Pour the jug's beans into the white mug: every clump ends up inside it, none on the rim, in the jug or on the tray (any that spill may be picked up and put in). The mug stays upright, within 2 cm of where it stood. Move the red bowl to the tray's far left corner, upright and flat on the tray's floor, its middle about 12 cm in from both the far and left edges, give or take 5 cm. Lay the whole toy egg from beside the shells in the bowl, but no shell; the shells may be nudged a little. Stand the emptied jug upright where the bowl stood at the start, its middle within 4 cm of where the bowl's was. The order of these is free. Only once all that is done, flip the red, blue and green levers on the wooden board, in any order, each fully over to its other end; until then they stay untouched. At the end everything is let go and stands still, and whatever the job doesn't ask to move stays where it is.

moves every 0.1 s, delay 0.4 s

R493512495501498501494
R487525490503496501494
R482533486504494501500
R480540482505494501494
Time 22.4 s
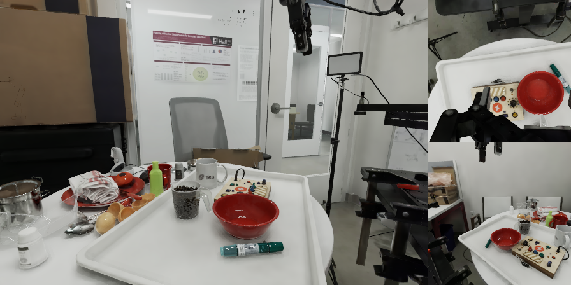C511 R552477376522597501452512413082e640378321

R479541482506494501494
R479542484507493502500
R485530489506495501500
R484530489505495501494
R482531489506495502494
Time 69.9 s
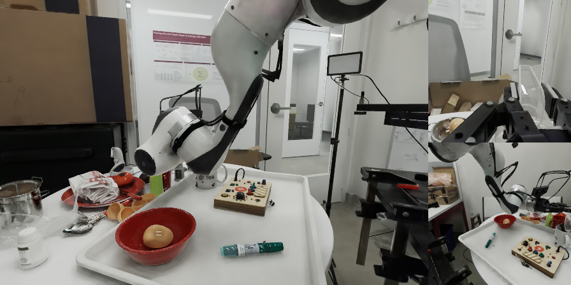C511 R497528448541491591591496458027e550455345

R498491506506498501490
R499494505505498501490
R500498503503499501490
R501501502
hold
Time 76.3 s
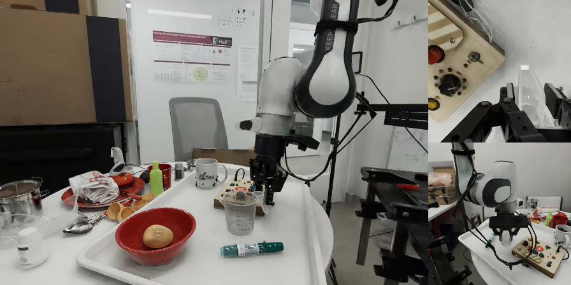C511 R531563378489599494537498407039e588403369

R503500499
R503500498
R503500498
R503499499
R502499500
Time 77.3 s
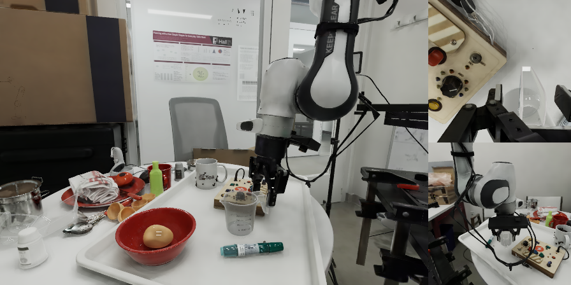C511 R531564379489599496536500407058e587403367

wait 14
R502478502
R504456504499501500500
R500452517499510501484
R497456530500518502484
R494472537501523502474
R489487535500526503483
R483500534498528503479
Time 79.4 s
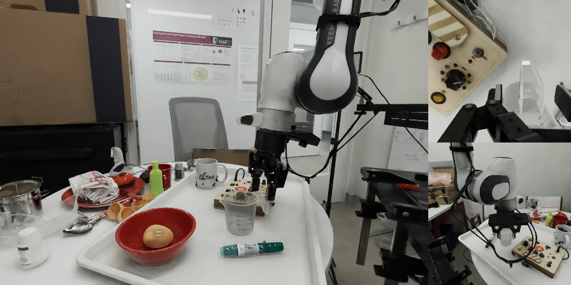C511 R530558380487599495535500406056e590400367

R478508538499529504488
R473517543499529505480
R470525543499529505488
R474525530499521504491
R476531527499519503488
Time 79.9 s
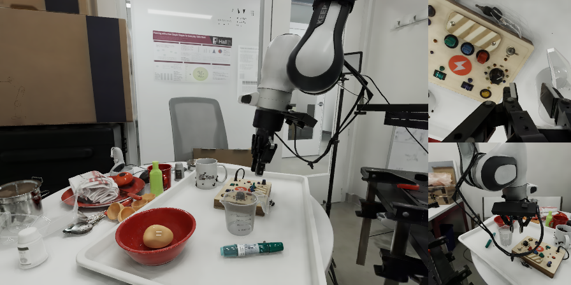C511 R529548393482598500507502400025e598395365

R478533525499517503492
R479533525500517503494
R482529520500513502500
R485529513500509502500
R488528508500505501500
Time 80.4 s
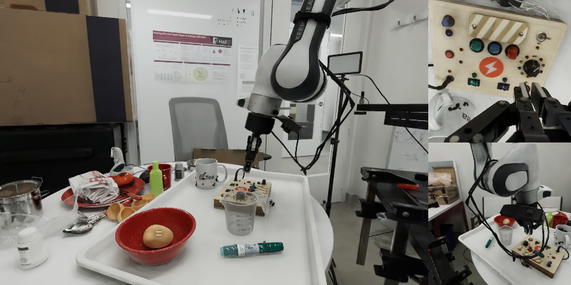C511 R524552405479598506479501402003e593400369

R490527506500504501500
R491525506500503500500
R492524505
R492522505
R492522504
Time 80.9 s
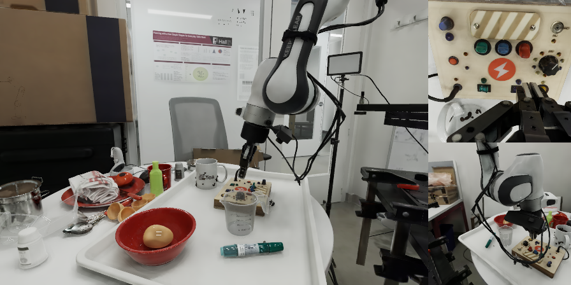C511 R521558410477597507468500405000e588406372

R492522504
R492520504
R492517504
R492514504
R492512504
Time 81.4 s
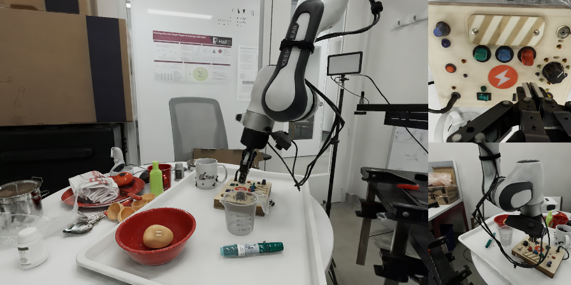C511 R521562410478597507468499405000e586409374

R492512504
R493511503
R495509502
R497505502
hold
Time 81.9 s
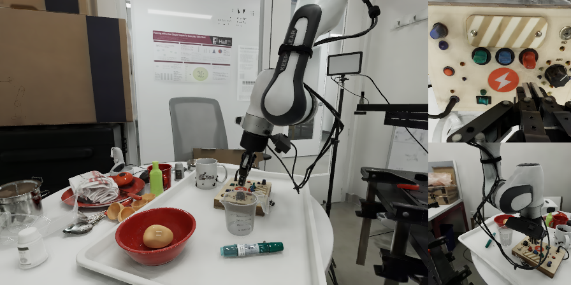C511 R521564410477597507467499406000e585411375

R501498501
R501497500
R502497499
R502497499
R502497499
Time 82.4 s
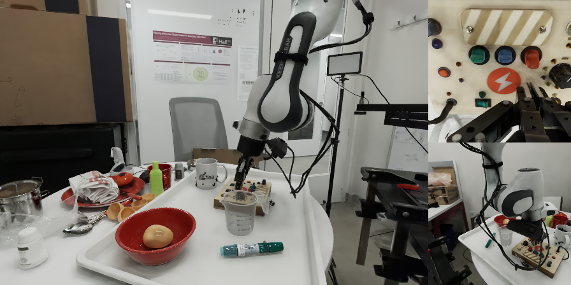C511 R519568411477597508466500406000e582414375

R502497499
R502497499
R502497499
R502497499
R506499497
R509502495
R510502495
R511501495
R511500496
R511499496
R512499495
R512498495
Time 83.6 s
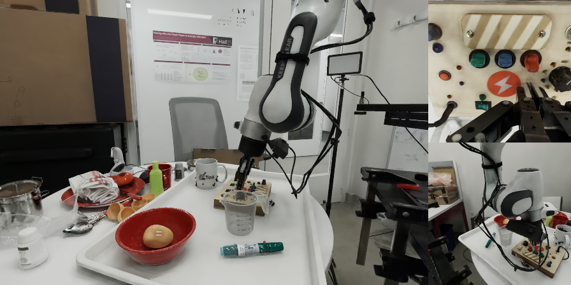C511 R520568411478597508465500406000e582414375

R511498496
R509498497
R506498498
R505498498
R504498498
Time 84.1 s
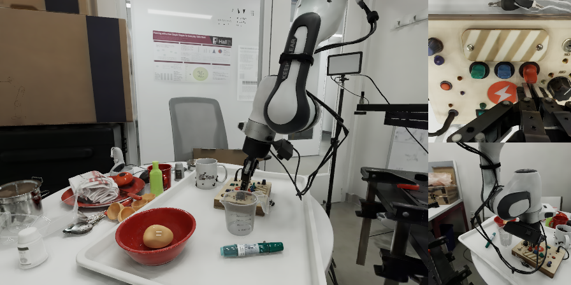C511 R523569409478597508465500406000e583413375

R504499498
R504499498
R503499499
hold
hold
hold
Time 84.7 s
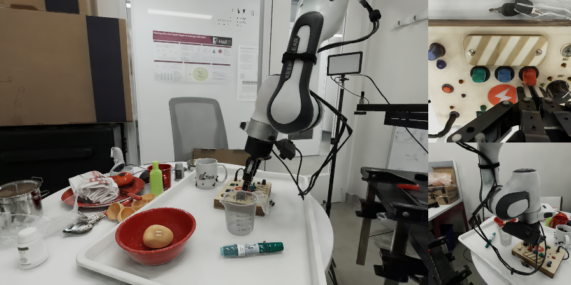C511 R524568409478597508465500406000e584413376

hold
R497492500498500495500
R496483501496500488500
R510481506494500483521
R523481513493501480521
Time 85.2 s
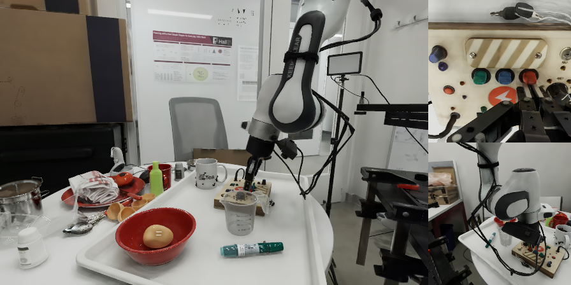C511 R525568409478597508466500406000e584412376

R532489518494502482517
R534497519496503486509
R528503516497502490500
R517513510498501494500
R506518505498500496500
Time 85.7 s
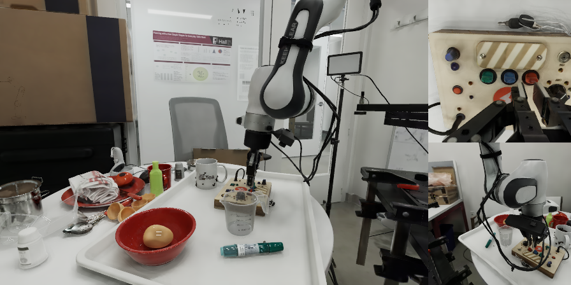C511 R530563410492600502468499405016e585407371

R500519503
R497520503
R493520505
R489516508
R486514509
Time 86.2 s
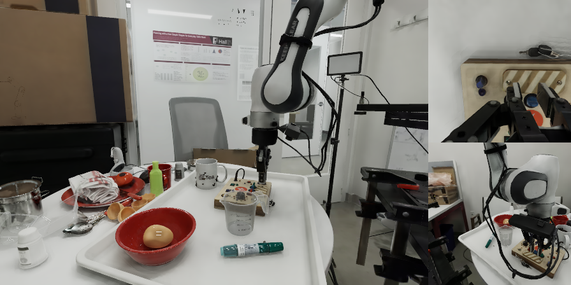C511 R539563414501600500465500406021e587405371

R485511509
R484510508
R484510507
R485510505
R488510503
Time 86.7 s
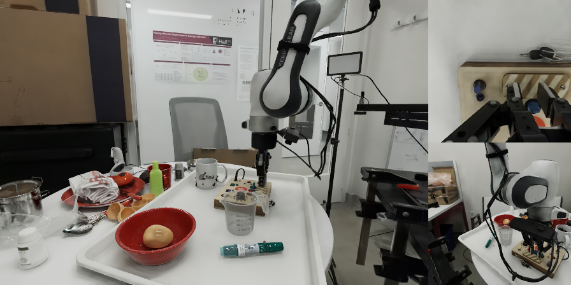C511 R539566414502600499466499406021e586408372

R490510502
R492510501
R492509501
R492509501
R492508501
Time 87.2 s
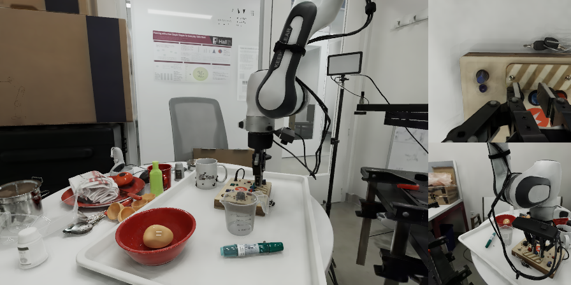C511 R536566416501600499466500406021e585409373

R494506501
R496504502
R499502502
R500501501
hold
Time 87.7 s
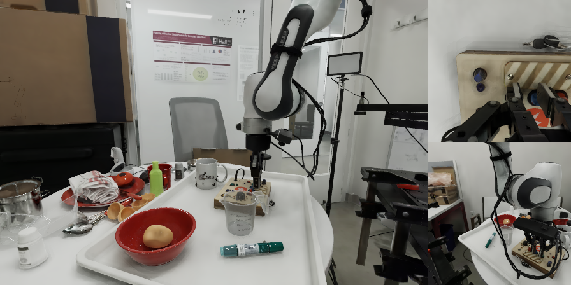C511 R535568416503600498467499406021e584410373

hold
R503491500501500501500
R505482499501500502500
R504465507502500503529
R503448515502500504529
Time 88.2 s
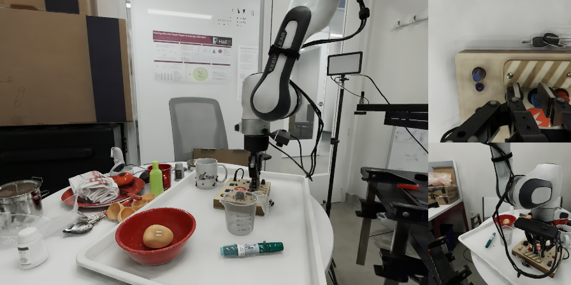C511 R534569416503600498466499406021e583411374

R504437527502500503540
R507433533500499502540
R509449523499498501540
R508467511498498501534
R506483498498498501526
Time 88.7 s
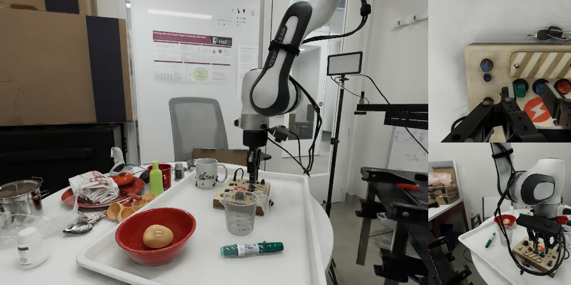C511 R533563420501600500465501406036e585409373

R503491492498498501518
R503493491498498501509
R504493492498498501500
R505493493
R505492495
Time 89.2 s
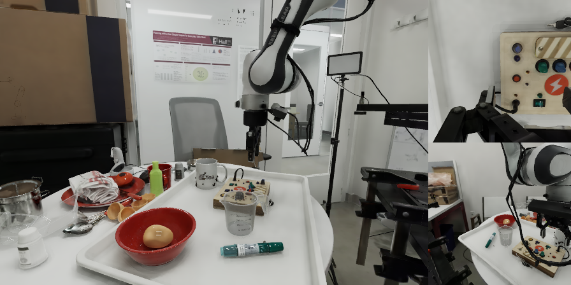C511 R534550429501600502464502407077e591402371

R505493496
R503494497
R501497497
hold
hold
